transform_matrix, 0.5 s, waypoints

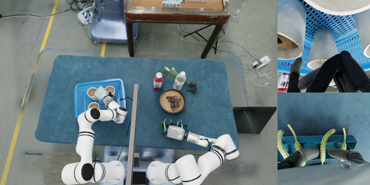R 268 -227 45, 40 7 -92, 1 100 8, 17, tips -5 100 113, -19 112 145, -21 81 87, -36 80 73, -52 81 66. L 514 208 91, 51 -35 -79, 58 82 0, 93, tips 6 67 143, 15 152 147, 23 71 93, 31 80 72, 46 87 62. Camera 16 -29 1314, 38 2 -93, 1 -100 -2
right matrix: -0.919 0.008 0.395 0.268 0.038 0.997 0.068 -0.227 -0.393 0.078 -0.916 0.045; gripper: 0.017; thumb: -0.005 0.100 0.113; index: -0.019 0.112 0.145; middle: -0.021 0.081 0.087; ring: -0.036 0.080 0.073; little: -0.052 0.081 0.066
left matrix: -0.640 0.578 0.506 0.514 0.456 0.816 -0.355 0.208 -0.618 0.004 -0.786 0.091; gripper: 0.093; thumb: 0.006 0.067 0.143; index: 0.015 0.152 0.147; middle: 0.023 0.071 0.093; ring: 0.031 0.080 0.072; little: 0.046 0.087 0.062

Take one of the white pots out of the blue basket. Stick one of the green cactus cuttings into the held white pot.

right matrix: -0.918 0.002 0.396 0.268 0.033 0.997 0.071 -0.227 -0.395 0.078 -0.915 0.045; gripper: 0.002; thumb: -0.004 0.102 0.108; index: -0.018 0.106 0.142
left matrix: -0.640 0.579 0.505 0.514 0.456 0.815 -0.357 0.209 -0.618 0.002 -0.786 0.091; gripper: 0.045; thumb: 0.005 0.078 0.137; index: 0.017 0.138 0.148
